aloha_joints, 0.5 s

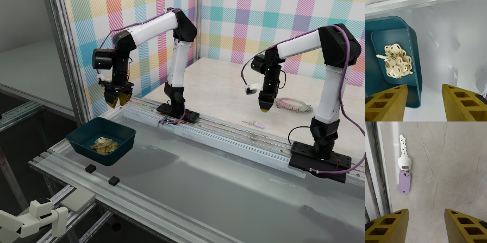R joints 61 95 65 -59 0 -35, 141 -56 73, 0 0 -100, 99 10 0, 43. L joints 146 78 61 -60 -4 62, -233 445 134, -23 6 -97, 97 -8 -24, 42. Camera -907 -241 661, 72 42 -55, 50 -87 0
[2.555, 1.365, 1.059, -1.043, -0.077, 1.077, 0.45, 1.064, 1.653, 1.127, -1.038, -0.001, -0.614, 0.46]

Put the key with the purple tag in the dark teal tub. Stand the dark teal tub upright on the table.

[2.601, 1.416, 1.081, -1.035, -0.099, 1.125, 0.46, 1.197, 1.602, 1.052, -1.019, 0.009, -0.432, 0.47]
